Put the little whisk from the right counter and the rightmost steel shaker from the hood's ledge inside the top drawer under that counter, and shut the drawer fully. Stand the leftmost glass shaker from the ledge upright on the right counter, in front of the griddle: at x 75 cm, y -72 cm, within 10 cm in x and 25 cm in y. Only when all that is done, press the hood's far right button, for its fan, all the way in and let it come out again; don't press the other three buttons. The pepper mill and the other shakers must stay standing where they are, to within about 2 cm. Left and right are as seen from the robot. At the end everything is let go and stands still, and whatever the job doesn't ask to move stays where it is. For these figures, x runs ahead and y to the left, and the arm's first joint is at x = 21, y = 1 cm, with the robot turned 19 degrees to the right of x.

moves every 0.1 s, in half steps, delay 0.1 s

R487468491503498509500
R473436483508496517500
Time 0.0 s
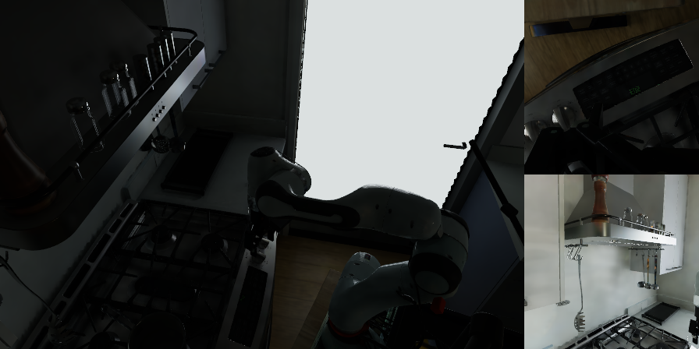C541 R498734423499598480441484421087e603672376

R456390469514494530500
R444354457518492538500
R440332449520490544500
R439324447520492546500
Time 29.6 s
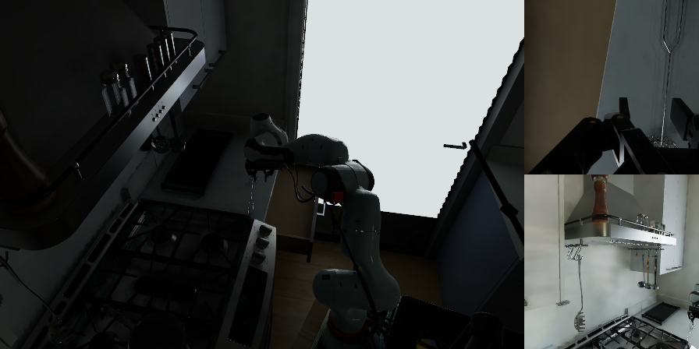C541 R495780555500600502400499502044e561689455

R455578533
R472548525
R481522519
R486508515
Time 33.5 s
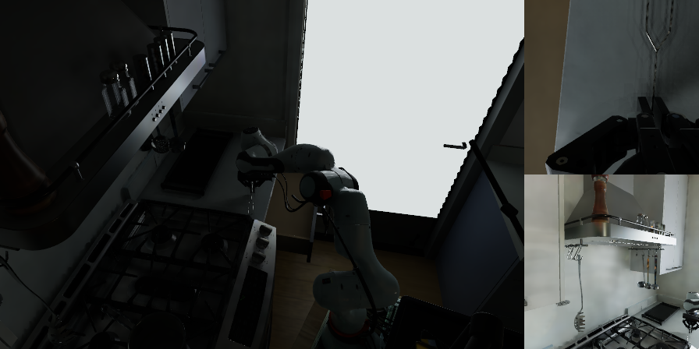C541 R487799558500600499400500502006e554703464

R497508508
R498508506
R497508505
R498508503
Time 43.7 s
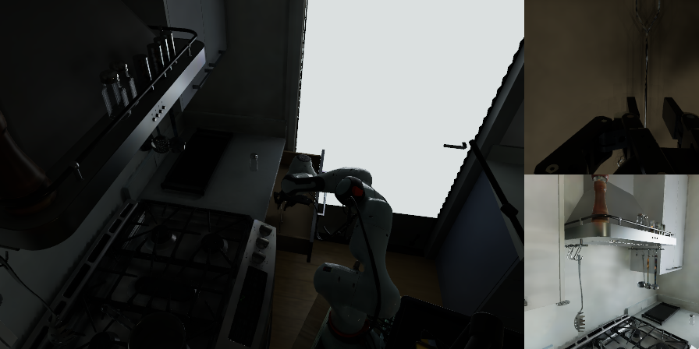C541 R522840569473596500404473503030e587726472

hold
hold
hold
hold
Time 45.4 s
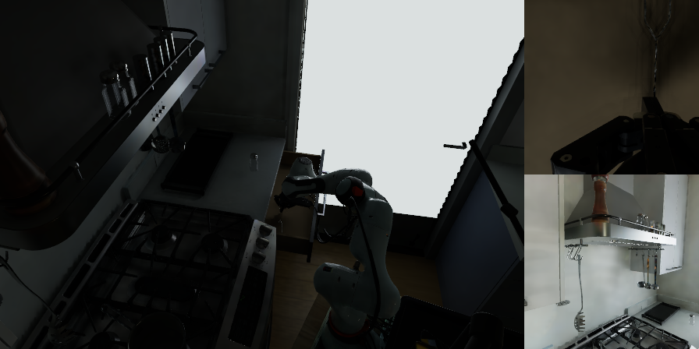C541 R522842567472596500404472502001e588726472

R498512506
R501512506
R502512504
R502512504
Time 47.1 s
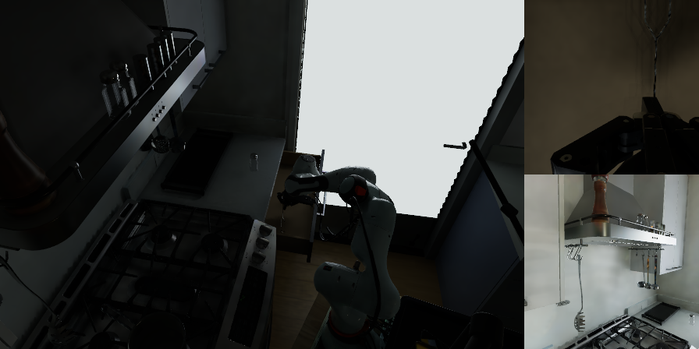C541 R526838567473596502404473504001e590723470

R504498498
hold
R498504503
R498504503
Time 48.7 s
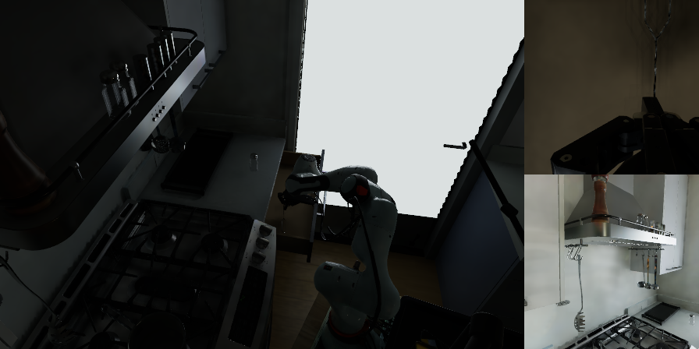C541 R527837566473596501404473503001e591722470

hold
hold
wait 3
R520500520499500490499
R541502540499500480499
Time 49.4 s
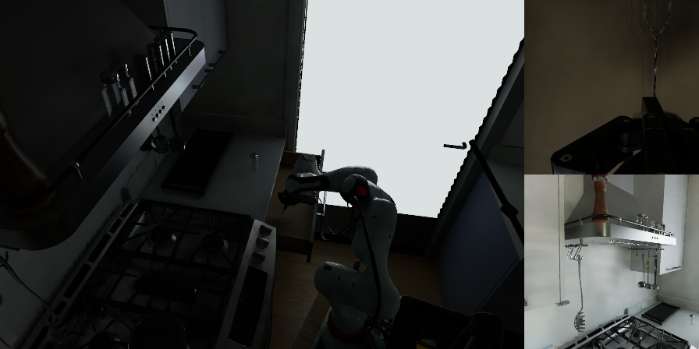C541 R527837567473596501404473503001e590722470

R559502560500500471499
R568506572500500467499
R568510575500500467499
R566514575500500467499
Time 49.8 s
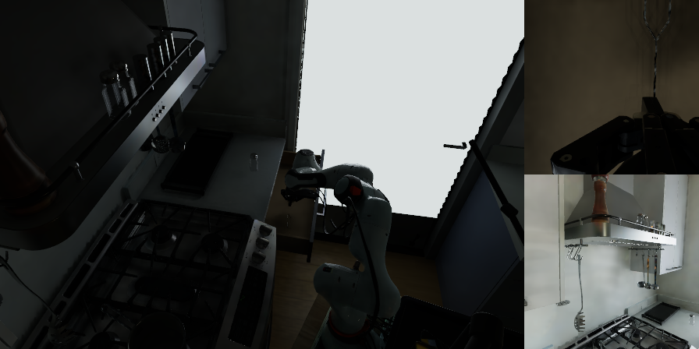C541 R534837573485599500401485503001e585724472

R552524564501500472499
R539530551501500479499
R525536535501500487499
R519538526501500491499
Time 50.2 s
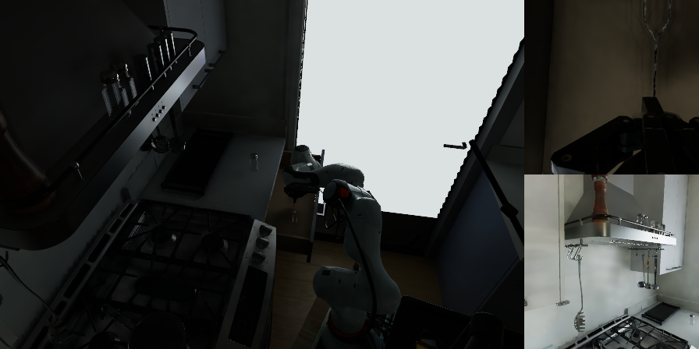C541 R541840581498600499400498503001e577731475

R516528520502500494499
R515516517
R513508513
R512508510
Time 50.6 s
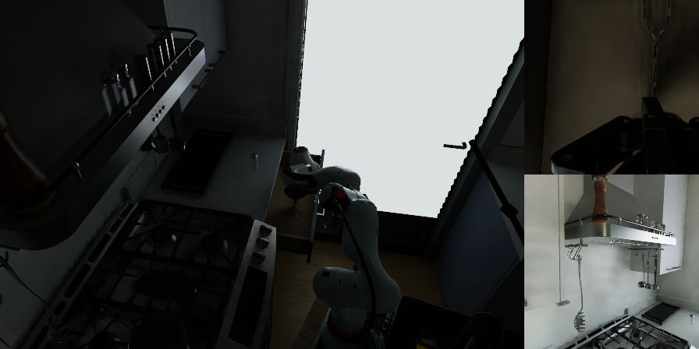C541 R542842582498600499400498503001e575735475

R512508508502500497529
R510508506502500497529
R508508505502500497527
R503502507502500497517
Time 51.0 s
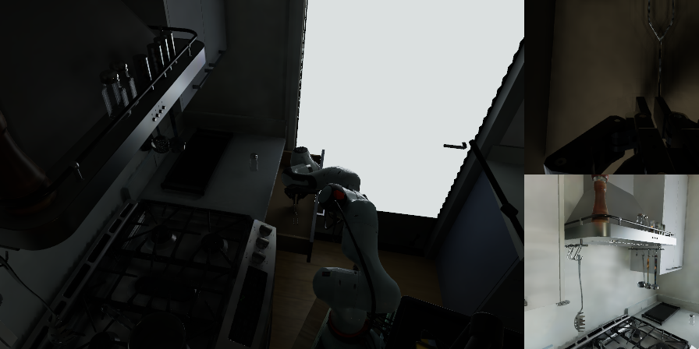C541 R543844583499600499400500503018e575736475

R500496507503500499507
R498492506
R498494503
R499496502
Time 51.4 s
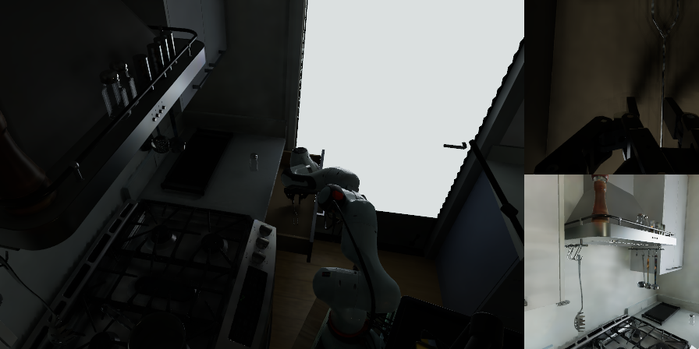C541 R543844583500600499400500503030e574737476

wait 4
R500498496
R500498496
R500498496
R500498496
R500498496
R500498496
R500498496
R500498496
R502498497
R501498498
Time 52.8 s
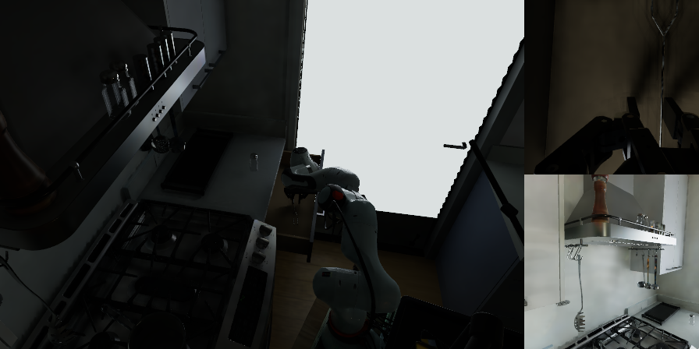C541 R543844584500600500400500503030e574737476

hold
hold
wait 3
R498464499
R498430499
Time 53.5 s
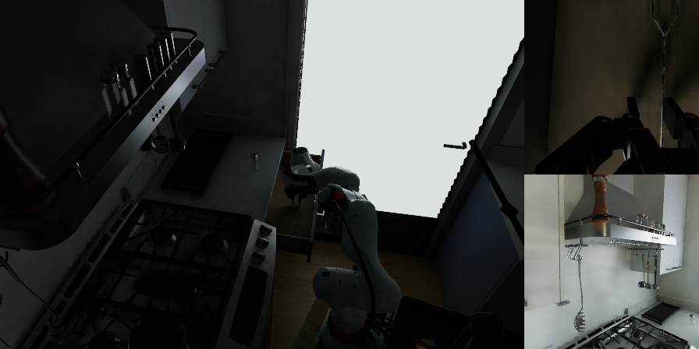C541 R543843584500600500400500503030e575735475

R499380494
R497344486
R498320477
R500310471
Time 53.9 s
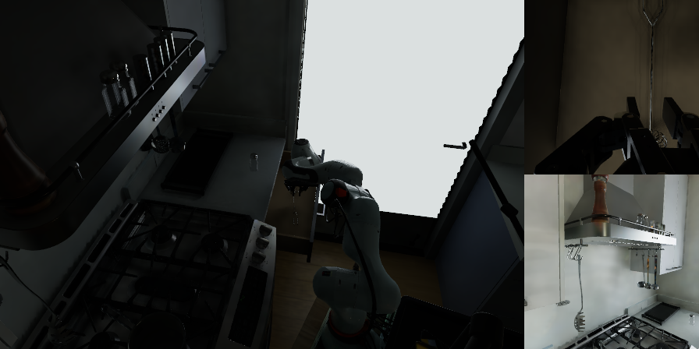C541 R543828585499600502400499503030e576727474

R497310467
R497316465
R492320461498498503500e525410457
R487324458501494506500e530414453
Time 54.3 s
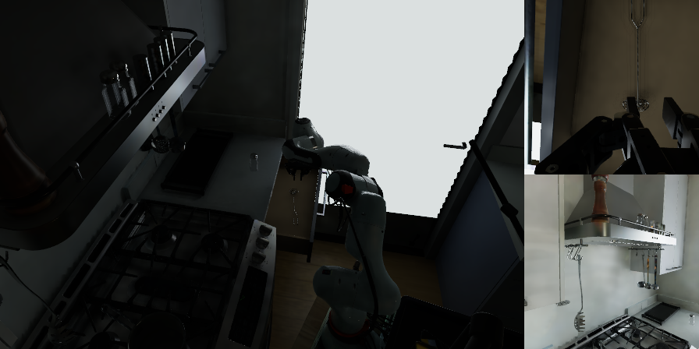C541 R542799583500600502400500503030e578711469

R479328451505490510540
R480330447507486512540
R471334434509482515540
R464336427511476519540
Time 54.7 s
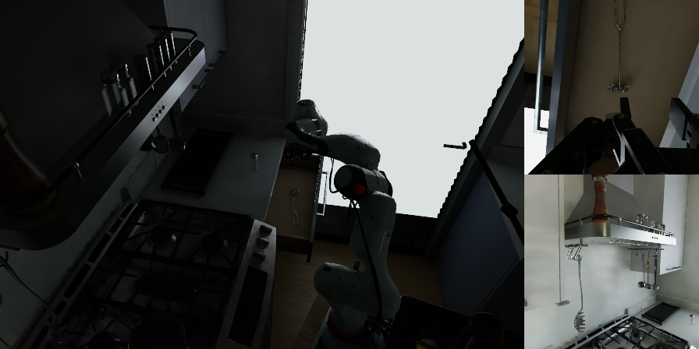C541 R538772579493600506400493499047e582698461

R458340418516472522535
R453344418521468526525
R451348414526466526515e552416386
R450352411528466527506e552428386
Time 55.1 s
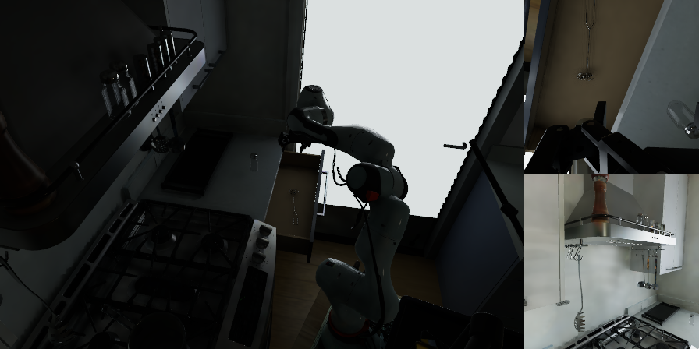C541 R530746568479597513403481485084e588685448

R449354413528464530500
R447354416530464531500
R447350420532464532500
R444344424531464534500
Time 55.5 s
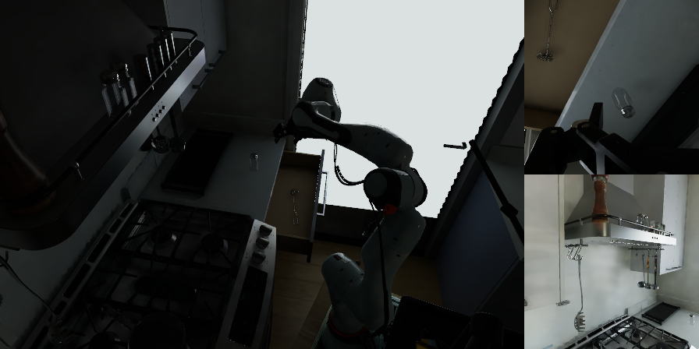C541 R520725555462590520411470466087e595676433

R442336424532464535500
R439328425532464539500
R440320423532462542500
R444314421533460545500
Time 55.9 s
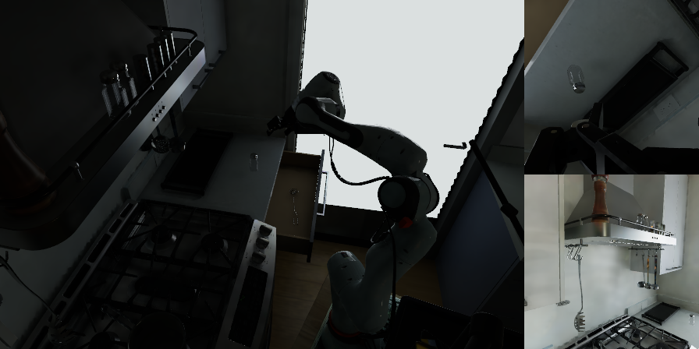C541 R509705543448582524422465449087e601674424

R448310419532460547500
R450308418534460548500
R454308416532460547500
R454308416532460547500
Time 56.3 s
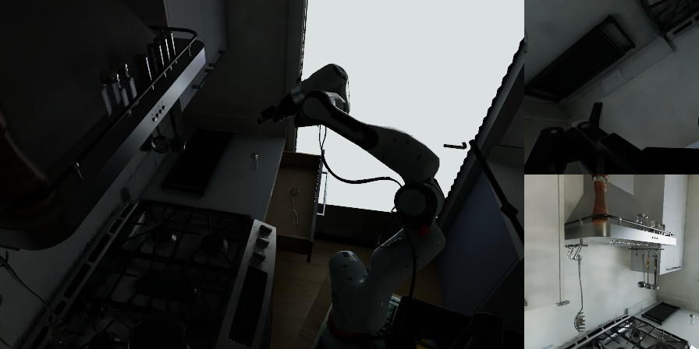C541 R498682531430568523439461431087e608677422

R454308416532460547500
R453306418532460547500
R457302420532460547500e512530544
R459298424532462547500e499526549
